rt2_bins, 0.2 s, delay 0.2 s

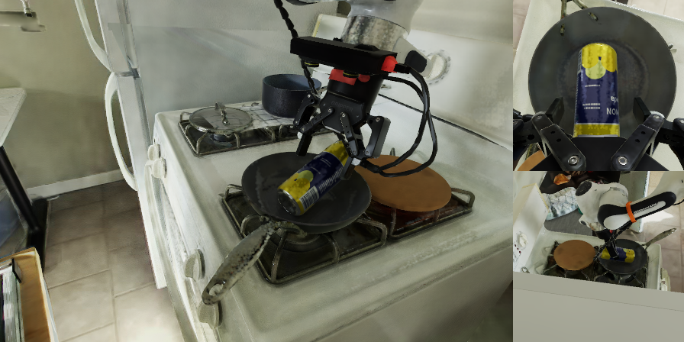R 560 -99 106, -37 -3 -93, -7 100 0, 84. Camera 226 -367 353, 51 67 -53, 81 -59 3

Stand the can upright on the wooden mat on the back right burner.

0 128 128 126 128 128 128 13
